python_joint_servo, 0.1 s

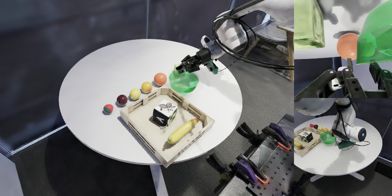R joints -51 62 33 -90 44 129 -121, 681 -95 88, 36 80 -48, -87 47 12, 34. Camera 225 498 612, 54 -44 -71, -62 -78 1
arm.servo_j([-0.888, 1.085, 0.575, -1.566, 0.768, 2.243, -2.119])
arm.gripper.move(0.034)

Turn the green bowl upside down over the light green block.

arm.servo_j([-0.868, 1.110, 0.571, -1.534, 0.765, 2.275, -2.131])
arm.gripper.move(0.000)
